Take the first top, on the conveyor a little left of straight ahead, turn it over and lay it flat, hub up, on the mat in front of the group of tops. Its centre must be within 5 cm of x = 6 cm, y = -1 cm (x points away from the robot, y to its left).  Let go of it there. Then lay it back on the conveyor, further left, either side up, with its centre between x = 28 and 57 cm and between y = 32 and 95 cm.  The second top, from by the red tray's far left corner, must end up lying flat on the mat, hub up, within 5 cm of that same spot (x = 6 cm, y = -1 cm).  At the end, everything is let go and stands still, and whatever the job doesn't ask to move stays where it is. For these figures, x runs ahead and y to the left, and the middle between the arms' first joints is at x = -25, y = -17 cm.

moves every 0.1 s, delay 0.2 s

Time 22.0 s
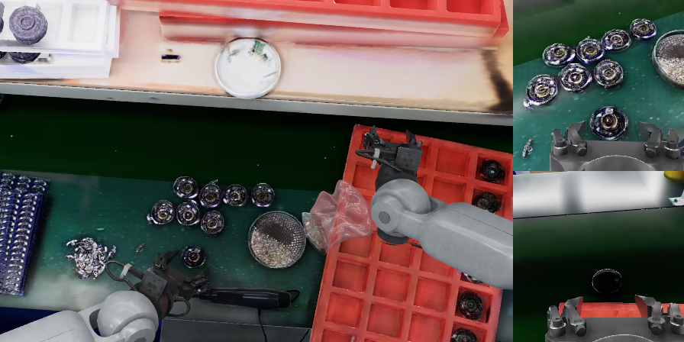C574 R569814366511570571599499485069e622715265 L467827300526582551588501453072e372732229

L499504502
L499502501e499498505
L499501500e499497504
L497502500
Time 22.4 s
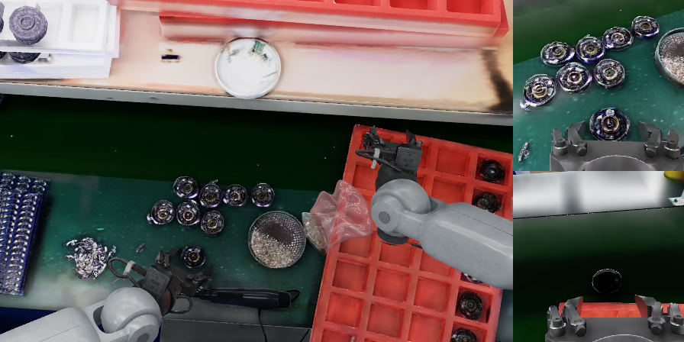C574 R569814366511570571599499485069e622715265 L468829301526582551588501453072e373734229

L498502500
L498502500
hold
hold
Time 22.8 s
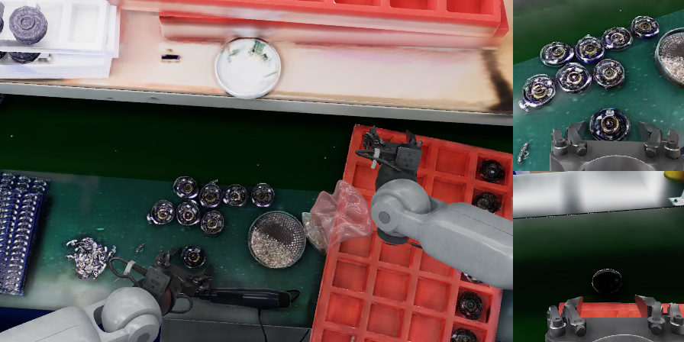C574 R569814366511570571599499485069e622715265 L467829301526582551588501453072e373733230

hold
L498500500500500500460
L497500499500500500460
L498501498500500500460
L500501498500500500460
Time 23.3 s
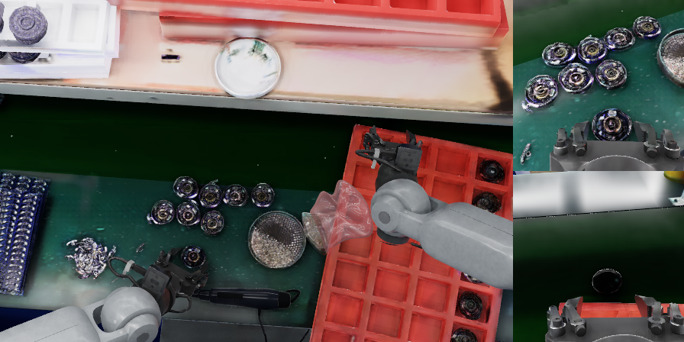C574 R569814366511570571599499485069e622715265 L467829302526582551588501453056e372733230

L500492498499500500460
L500483498499500500460
L496470504
L493462509e488474506
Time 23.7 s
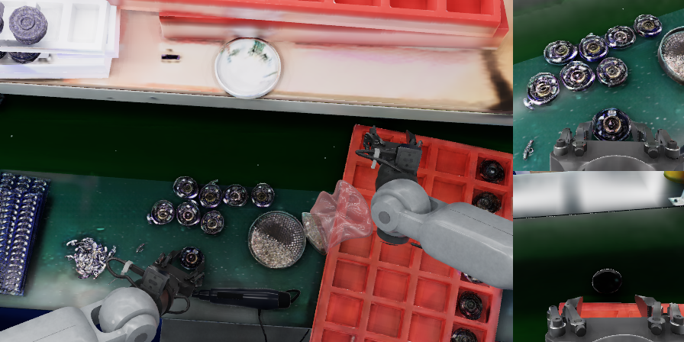C574 R569814366511570571599499485069e622715265 L466828301525583550589501454051e371731230

L477471524502497500490
L464483534501494499490
L450494541501493500490
L443498547502492501490
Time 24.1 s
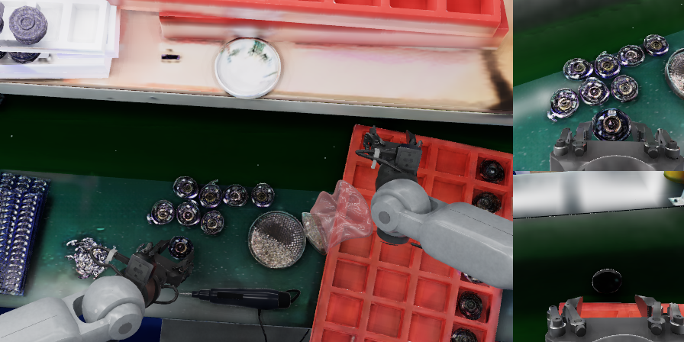C574 R569814366511570571599499485069e622715265 L460817306525583551590500456051e367722232

L442501547501492501490
L443500546501492501490
L443499546501492501490
L443500545500492501490
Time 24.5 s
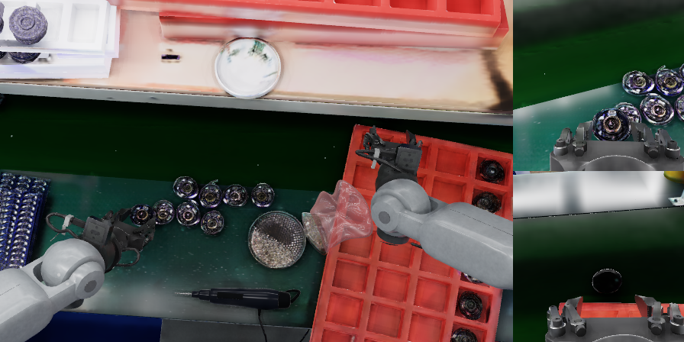C574 R569814366511570571599499485069e622715265 L439817323519582553594500465051e364714233

L442499545500492501490
L443499546501492501490
L444500545501491500490
L444500545501491500490
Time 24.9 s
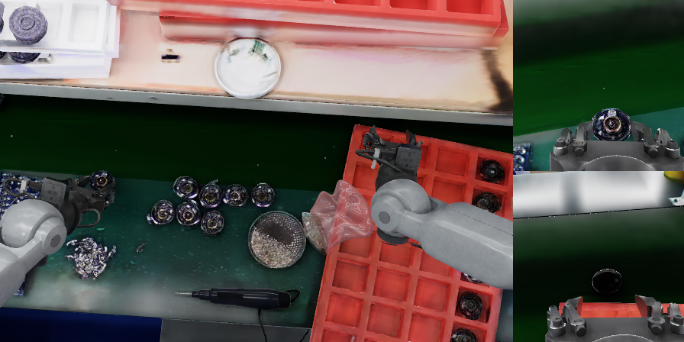C574 R569814366511570571599499485069e622715265 L417817341513583555597501475051e364713235

R502503509497500500500 L442499545501492501490
R503506518494500501500 L443498545501492501490
R505508532492501501500 L446503541501492500490
R505510540491501501500 L450508538500493500490
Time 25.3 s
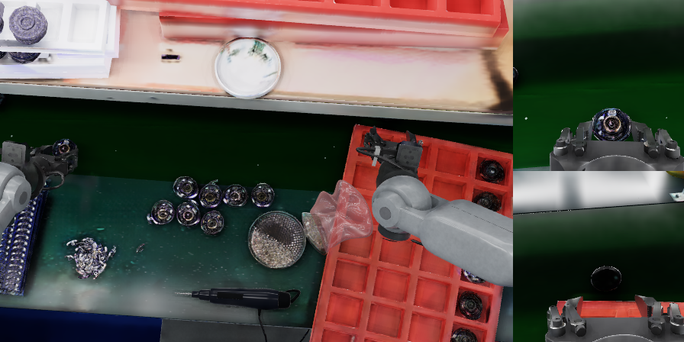C574 R570816368511572568599499485069e621715267 L396818358507583556599501485051e367719240

R504514534491500502500 L462518527500495500490
R502519524490500502500 L474525519
R501520513492501501500 L486526508
R499516510496501500500 L491520504
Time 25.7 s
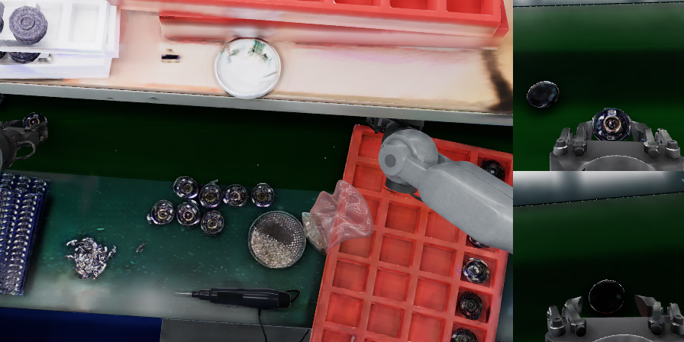C574 R572822379509582557599500485069e615715274 L379822372504582557600501492051e372726249

R497511505 L496510503e502499508
R498509501 L498505501e500495506
R498505499
R499502499
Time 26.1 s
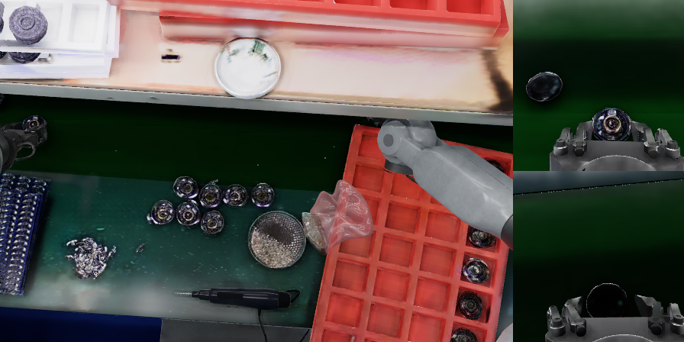C574 R573828383509585553599499484069e610717278 L377829374503582557600501493051e375729253

hold
hold
R498501498499499500460 L500500500500500500522
R497501497499499500460 L500500500500500500522
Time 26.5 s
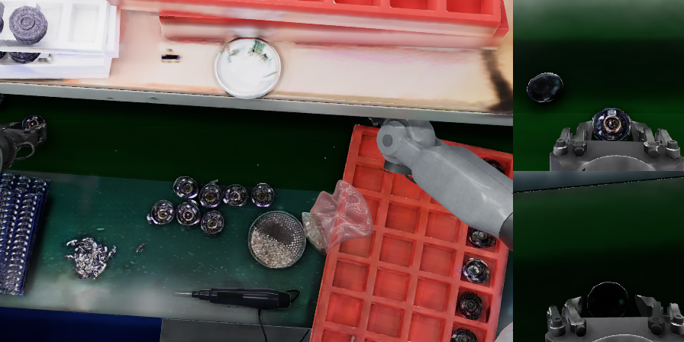C574 R572828383509585552599499484069e610717279 L377829374503582557600501493051e375728253

R498500498500500500460 L502492497500500500518
R499500498500500500460 L503483494500500500505
R499490498504500500460 L514471490500500496500
R500481498508500499460 L525463487499499491500
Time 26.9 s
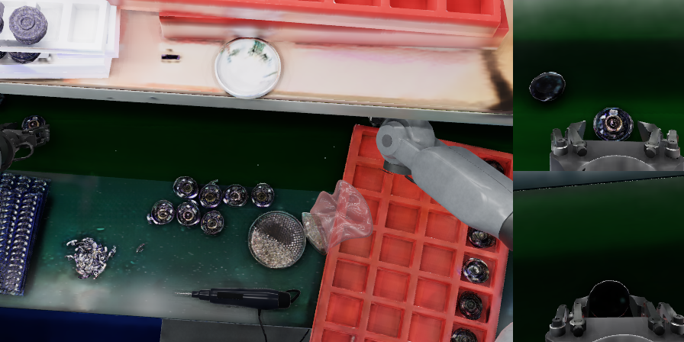C574 R572828383509585552599499484051e610717278 L376827373502582557600501493071e374726252

R497468494515498499490 L542464484499498481500e485476484
R494458491521497499490 L555468483499497473500e488479485
R477461481518489506490 L558474479497497471500
R462468475514481511490 L559475479497497469500
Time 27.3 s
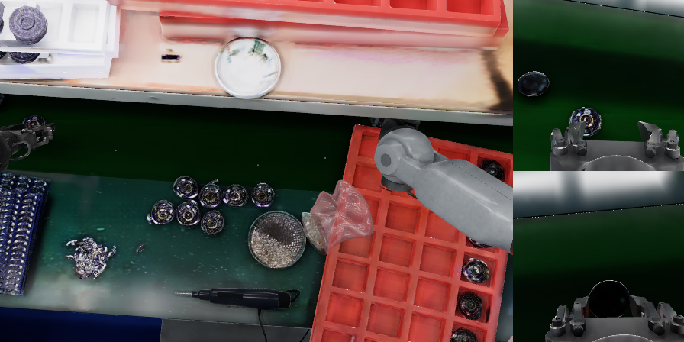C574 R570817383509574567599501486051e615715273 L387814367517581556598480498072e368718245

R458470475511478514490 L557474481497496469500
R455473475508476516490 L555475480497496470500
R454472476508474516490 L559474479497496469500
R453472477508474516490 L560475478497496468500
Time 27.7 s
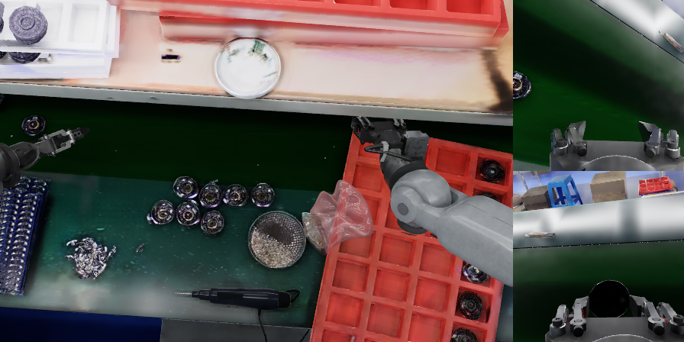C574 R552803375476557579597519516051e625712262 L411803359549568554579439506072e365714240

R452473478508474517490 L559475478497496468500
R452472479508474517490 L557476478497496469500
R452473481508475516490 L558475478497496469500
R449473482509475516490 L560475478497496469500
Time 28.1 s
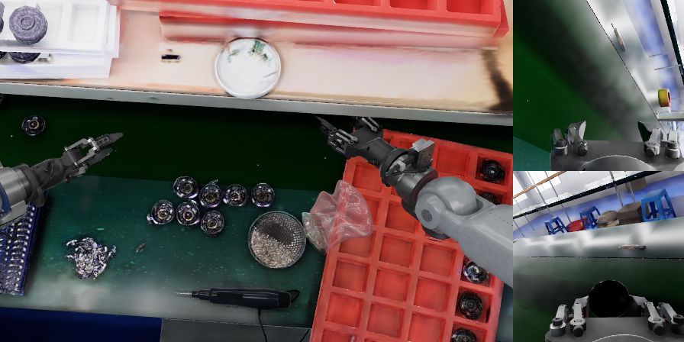C574 R529790365434535566575537555051e628712258 L434792351571542556542410514072e365715236

R446473481509474516490 L560476477497496468500
R444473481508474516490 L559476476496496468500
R446473483508476516490 L557477480496497470500
R448475485508477515490 L556475484497497472500
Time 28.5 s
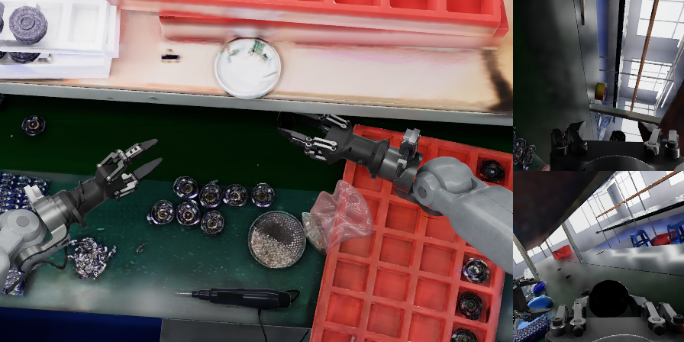C574 R508778356408509537538542583051e621718265 L457781343579509561496402520072e368723234

R463484490505484510490 L549480499498497481500
R475490497503491506490 L544486511499499490500
R489496499501496503490 L527488515501500495500
R496499501 L514492510e511514503
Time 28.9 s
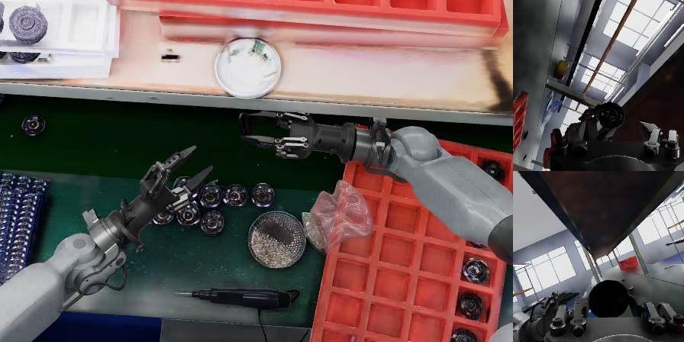C574 R492769350401490510505537593051e607726277 L478774339575487565464410524072e375736232

L504499505
L501498502
hold
hold
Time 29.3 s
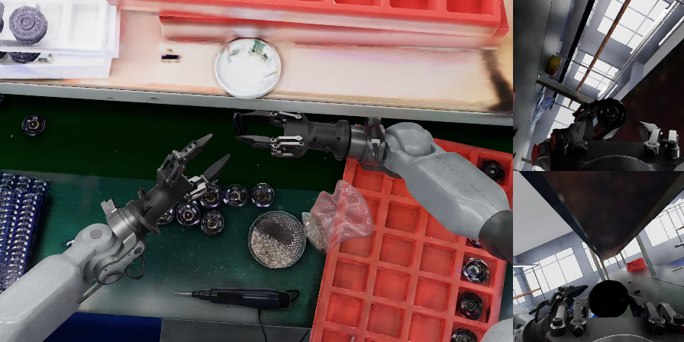C574 R490768350401488508503536593051e604727278 L484771343575484564461411523072e379742234

hold
L508498507
L515497515
L519494519
L519494519
L514496513
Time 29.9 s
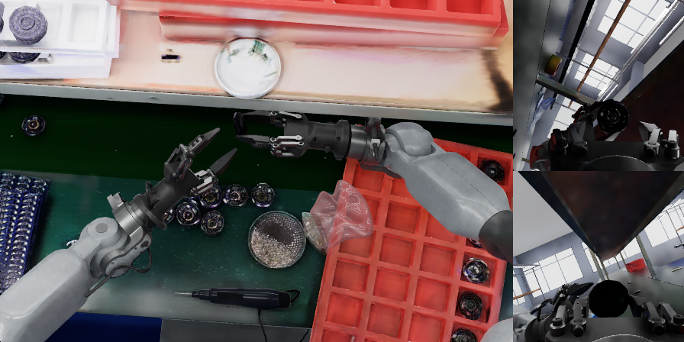C574 R490768350401488508503537593051e604727278 L488770346575484564462411523072e382745236

L507498508
L502501503
Le503504497
Le502503496
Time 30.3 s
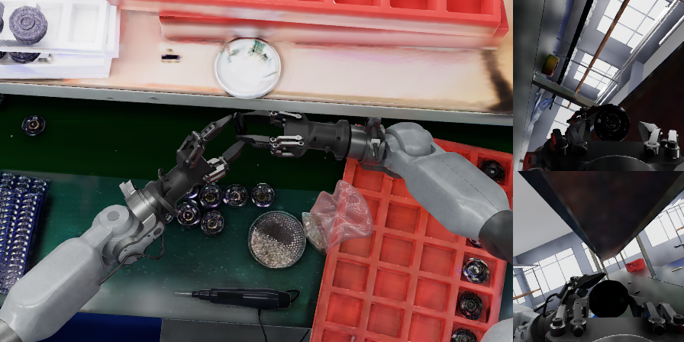C574 R490768350401488508503537593051e604727278 L492769351575484564461411523072e385748239

hold
hold
L500499500500500500460
L500499500500500500460
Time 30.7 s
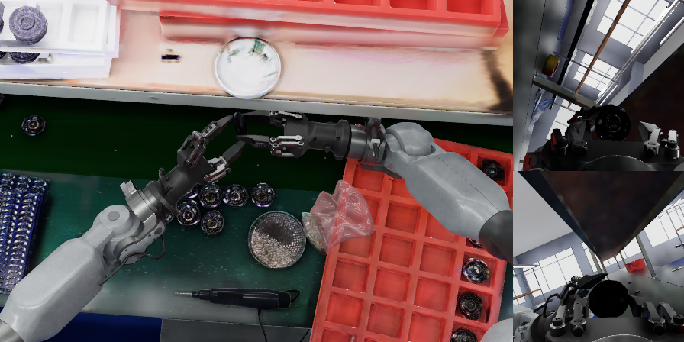C574 R490768350401488508503537593051e604727278 L492769351575484564461411523072e386749239

L500499500500500500460
L501500500500500500460
L501500500500500500460
L500500500500500500460
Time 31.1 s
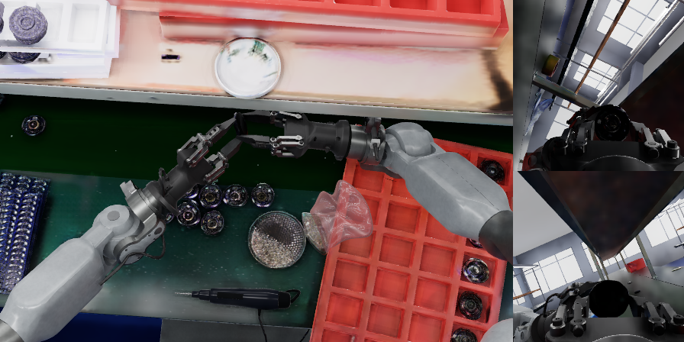C574 R490768350401488508503537593051e604727278 L492769351575484564461411523047e386749239

R500500500500500500522
R500500500500500500522
R513502499500500500519 L499500498
R526504498500500500507 L497500497
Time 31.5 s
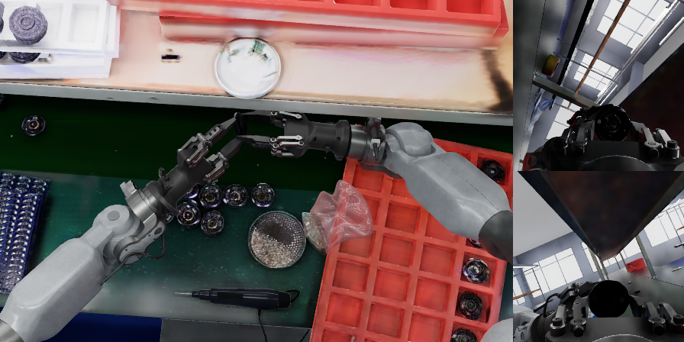C574 R490768350401488508503537593058e604727278 L492769351575484564461411523047e386749239

R546508500 L490505489501501505490
R559510500 L485510482502502510490
R548509502 L484518476504504519490
R530508503 L487522473506506526490
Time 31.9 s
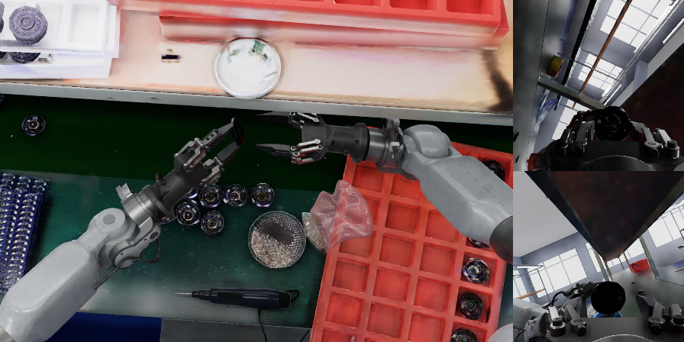C574 R501769348401487506501536593071e607727276 L490771348576488564467409523047e383746237

R512503501 L488524472506507529490
R504502501 L491524471506508530490
R502501500 L492524470506508530490e483471491
R502501500 L492524470506508530490e486474491
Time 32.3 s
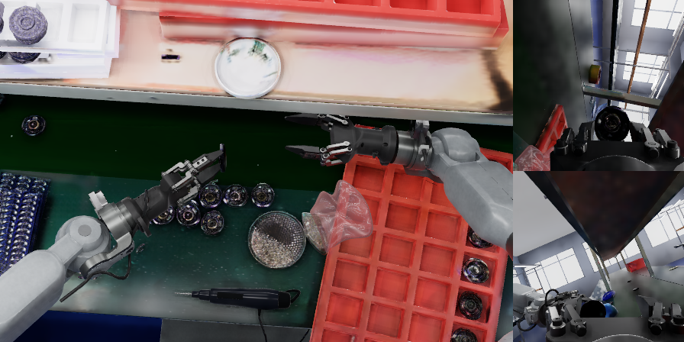C574 R511771348401488507502537593071e610726273 L483781338581514557506401515047e373733234

L491522472506508530490
L491521473506508529490
L493522471506508530490
L493523470506508530490
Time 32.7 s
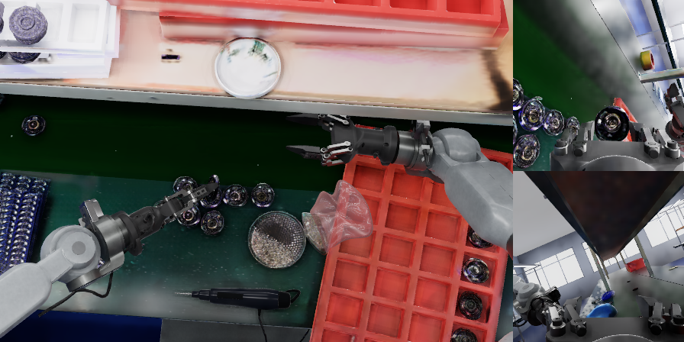C574 R512771348401488508503537593071e610726273 L478793327573545551551414503047e367722232

Re501504496 L494521471506508529490
Re501505496 L493522471506508529490
L495522470506508529490
L495524469505508530490e512530496
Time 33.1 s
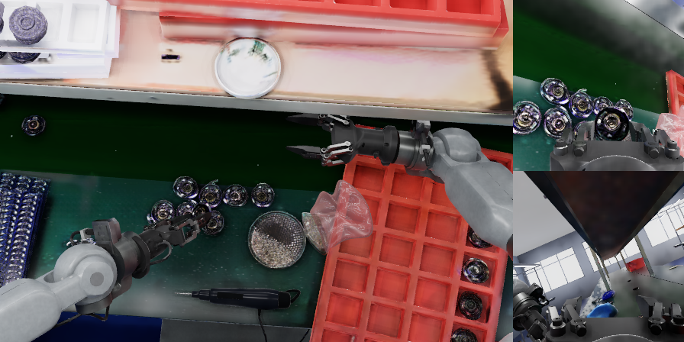C574 R512771348401488508503537593071e610727272 L472804316550570551584447489047e366719232

L496525471504508527490e516537495
L497525473504507524490
L498530481503504516490
L502536485500503508490
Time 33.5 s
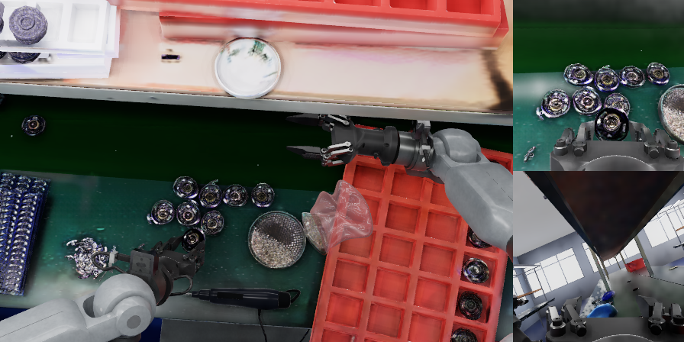C574 R512771348401488508503537593071e611727272 L467814306522581554597490476047e370729232

L496533494499501505490
L497526497
L499515499
L499509498
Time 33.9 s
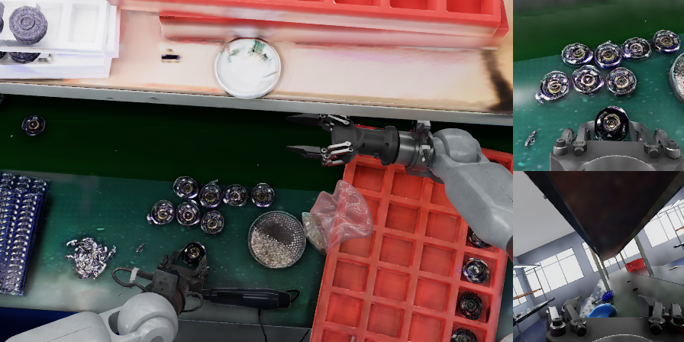C574 R512771348401488508503537593071e611728272 L467826302514582555596502473047e375737231

L500504498
L500503498
L500503498
L500503498
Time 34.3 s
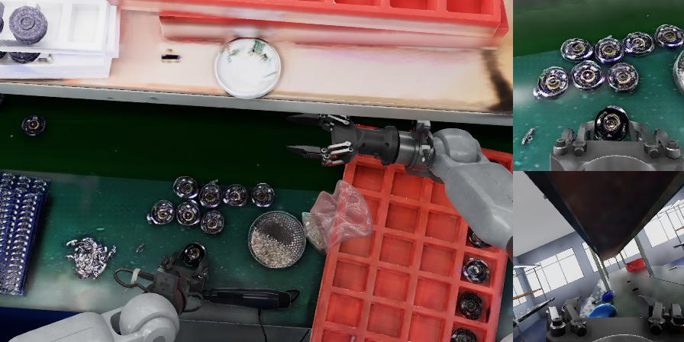C574 R512771348401488508503537593071e611728272 L467828302514582555596502473047e376739231

L500503498
L500503498
L500503498
L500503498
L500503498500500500526
L500503498500500500526
L499497496499500500522
L499489495500500500506
L498474489
